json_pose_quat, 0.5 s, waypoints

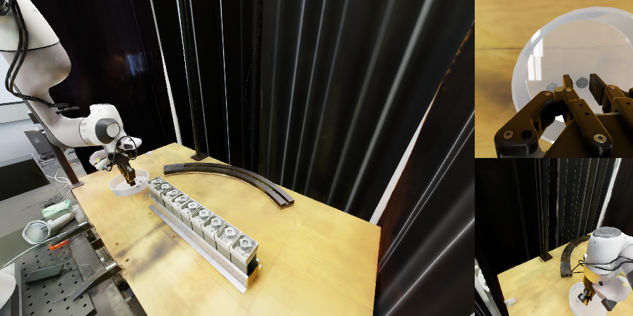R 403 286 31, -2 -2 -100, -4 100 -2, 28. Camera 250 -518 501, 65 58 -48, 66 -75 -2
{"arm": {"position": [0.403, 0.286, 0.031], "rotation": [0.011, 0.019, -1.000, 0.010], "gripper": 0.028}}

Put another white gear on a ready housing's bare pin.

{"arm": {"position": [0.405, 0.291, 0.024], "rotation": [0.002, 0.019, -1.000, -0.001], "gripper": 0.027}}
